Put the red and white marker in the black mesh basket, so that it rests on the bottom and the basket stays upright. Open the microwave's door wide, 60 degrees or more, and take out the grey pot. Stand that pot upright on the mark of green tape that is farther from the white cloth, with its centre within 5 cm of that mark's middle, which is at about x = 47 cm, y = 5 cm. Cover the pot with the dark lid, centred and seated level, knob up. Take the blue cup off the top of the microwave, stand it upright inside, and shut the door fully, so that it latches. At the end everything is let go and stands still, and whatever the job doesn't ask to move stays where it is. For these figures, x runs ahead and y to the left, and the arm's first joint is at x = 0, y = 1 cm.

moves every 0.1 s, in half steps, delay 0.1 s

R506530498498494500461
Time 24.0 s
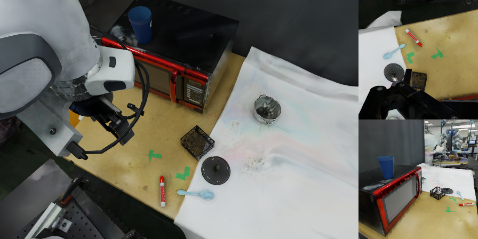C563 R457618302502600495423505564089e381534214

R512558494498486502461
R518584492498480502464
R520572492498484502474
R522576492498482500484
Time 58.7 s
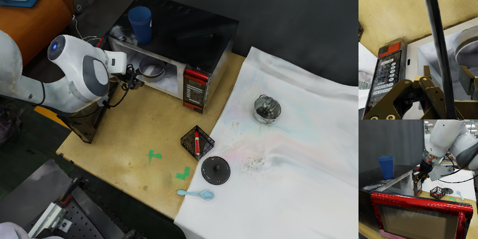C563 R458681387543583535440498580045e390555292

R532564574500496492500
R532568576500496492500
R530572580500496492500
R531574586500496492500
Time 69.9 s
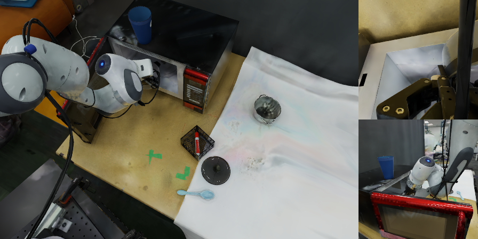C563 R470713407537581545421502561007e408589312

R469484392496448508494
R475484414498458506494
R483486416500466506494
R489490416500470506494
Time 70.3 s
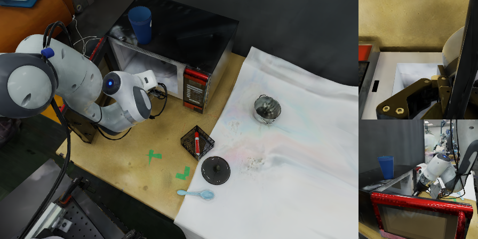C563 R469713393525583550409502542007e417581308

R491496408500470506494
R494496428502478504494
R502498426502482504494
R508500424502484504494e564478468
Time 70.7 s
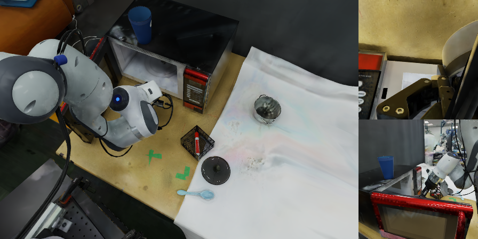C563 R469714382519583552405501533007e422579305

R513502414502482504494e596470447
R514496432504486504494
R520492430506488502494
R522490426506488502494
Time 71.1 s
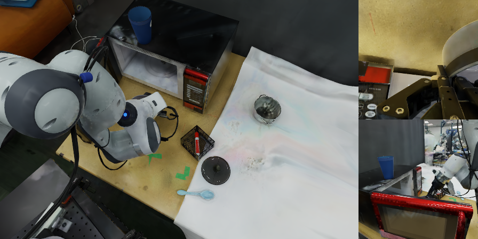C563 R472716370514584552403501524007e435576299

R517496418504488502494
R516494434504492502494
R520494430504492502494
R520496428506490502494
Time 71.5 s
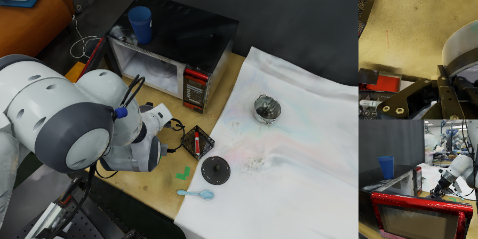C563 R476717358510584553402501518007e448574289

R520498420506488502494
R518498434506492502494
R520498430506490502494
R520502428504488502494
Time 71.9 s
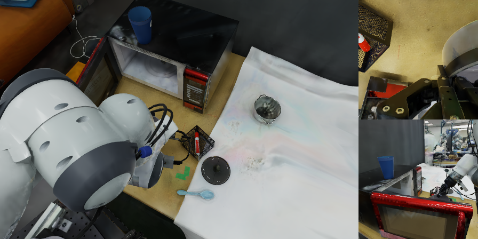C563 R479718347508584553401501513007e458574278

R520504422504486502494
R518504436504490502494e554510420
R520516434504492502494e557520412
R516524438504492504494
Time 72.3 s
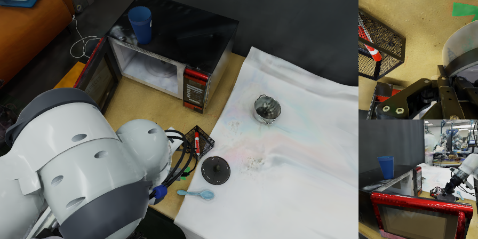C563 R482718337505584554400502507007e464574269

R514530438504490504494
R512526456504494504494
R508534476504496504494
R504540494e534548462
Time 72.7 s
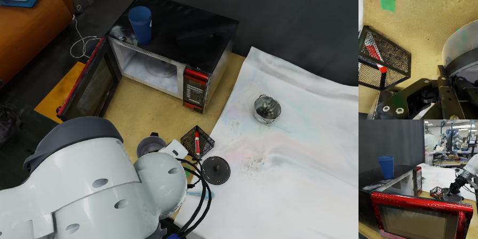C563 R484721327502584554400501503007e470576258

R502544506e534554468
R506540508
R510538506506504502494
R512536506504504502494
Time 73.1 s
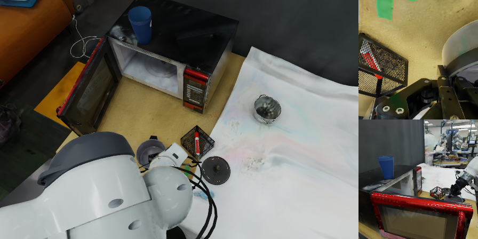C563 R483724326500584554400501500007e473580255

R512534508504504502494e522544482
R512532510504504502494e522544480
R512534508504506502494
R512532506504506502494
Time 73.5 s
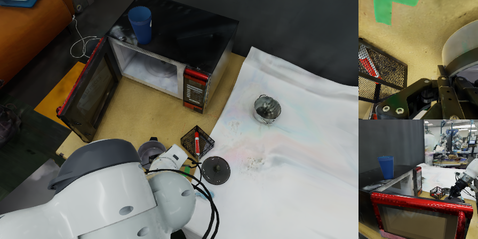C563 R483727326500584554400501499007e474583253

R510526506504506502494
R510520508504506502494e514530486
R512514508504506502494e512526486
R512512506504506502494
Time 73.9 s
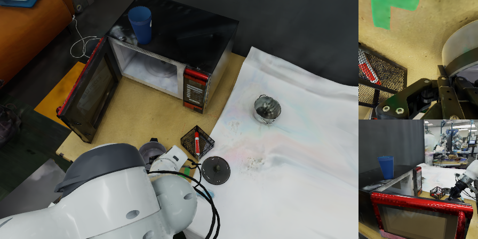C563 R483730327500584554400501500007e475585252

R510512502504504502494
R510514502504504502494
R508512504
R506510504
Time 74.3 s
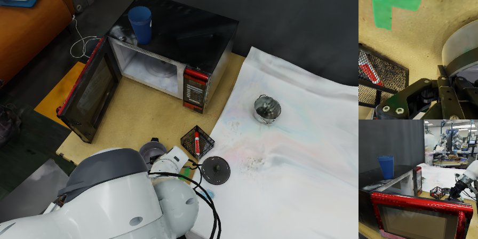C563 R484730326501584555400500501007e476586251

R502506504
hold
R500496502
R500494502
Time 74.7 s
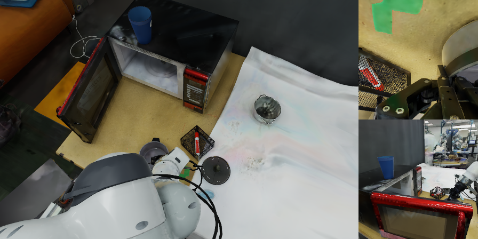C563 R485732327501583556400499502007e477588250

R498494500
R498494500
R498496498
R500496498
